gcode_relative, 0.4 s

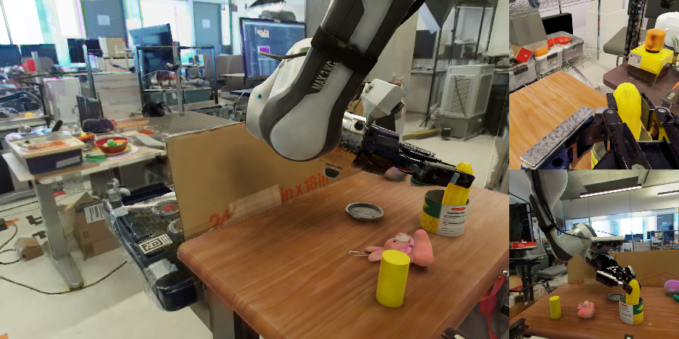R 473 -121 93, -66 -69 -30, -73 69 2, 27. Camera 264 424 285, 77 -55 -33, -59 -81 -2

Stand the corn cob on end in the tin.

G91 G1 X-0.1 Y0.1 Z-6.1 A0.1 B-0.2 C0.0 S0.0
